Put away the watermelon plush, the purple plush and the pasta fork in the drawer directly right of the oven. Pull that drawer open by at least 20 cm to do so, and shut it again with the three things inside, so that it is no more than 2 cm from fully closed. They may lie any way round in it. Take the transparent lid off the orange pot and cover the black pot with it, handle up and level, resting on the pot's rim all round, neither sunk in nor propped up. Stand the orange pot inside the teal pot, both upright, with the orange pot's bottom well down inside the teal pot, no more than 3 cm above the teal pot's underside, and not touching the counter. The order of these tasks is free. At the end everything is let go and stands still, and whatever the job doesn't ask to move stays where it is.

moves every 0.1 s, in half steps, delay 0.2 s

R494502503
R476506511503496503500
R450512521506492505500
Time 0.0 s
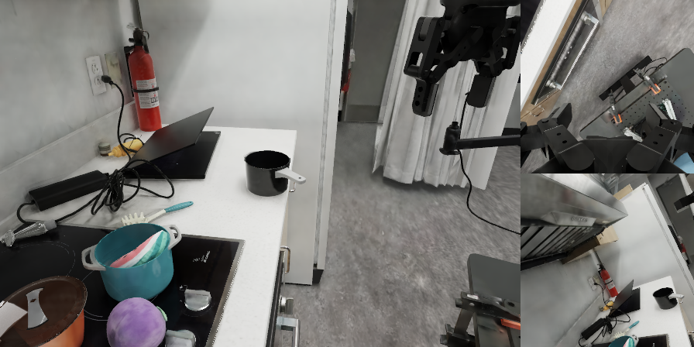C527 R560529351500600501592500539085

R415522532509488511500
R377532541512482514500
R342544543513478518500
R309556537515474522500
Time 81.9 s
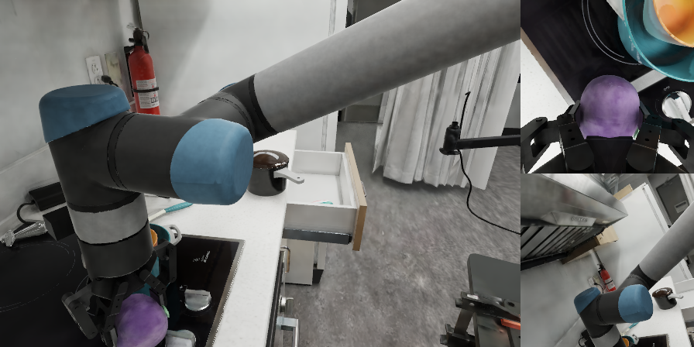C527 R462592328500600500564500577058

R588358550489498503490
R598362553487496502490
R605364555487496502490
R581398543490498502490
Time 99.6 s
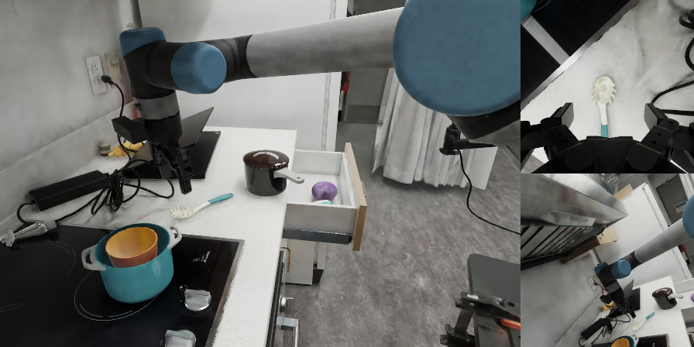C527 R459586408505600504434500576081

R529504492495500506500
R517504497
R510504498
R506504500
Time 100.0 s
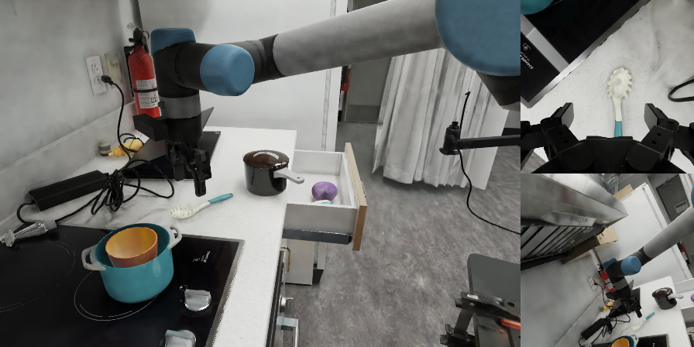C527 R465587406500600500435500576081

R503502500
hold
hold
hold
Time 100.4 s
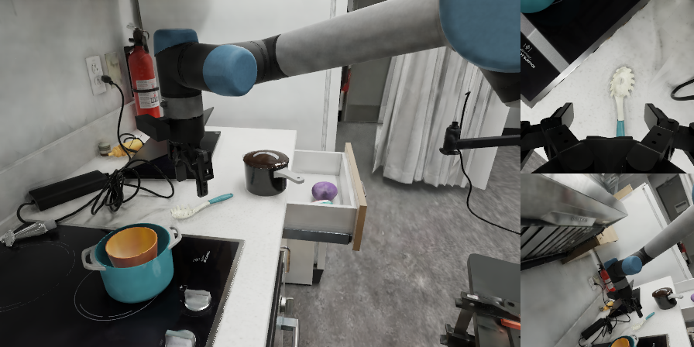C527 R465587406500600500435500576081

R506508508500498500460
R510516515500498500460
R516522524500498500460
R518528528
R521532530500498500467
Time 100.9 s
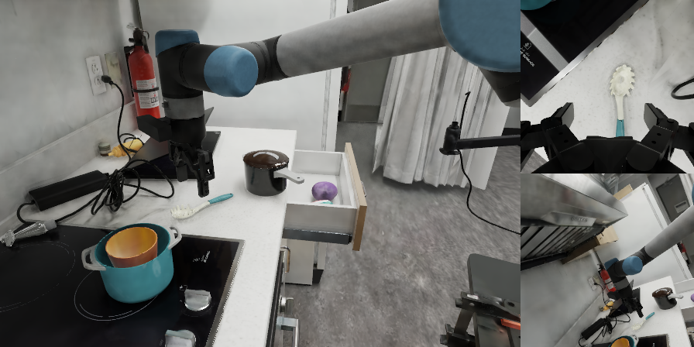C527 R466588407500600500434500575065

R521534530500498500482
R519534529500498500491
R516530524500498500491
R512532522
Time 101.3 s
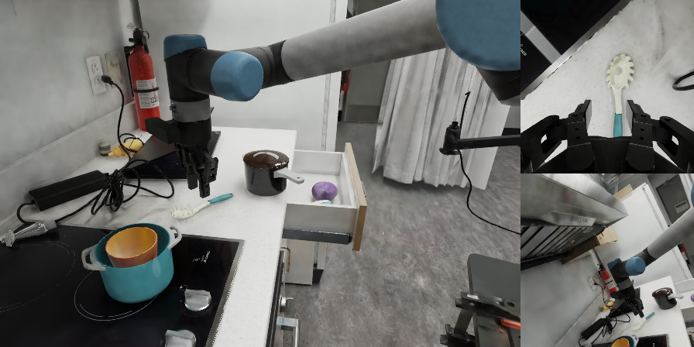C527 R469590411500600500434500575033

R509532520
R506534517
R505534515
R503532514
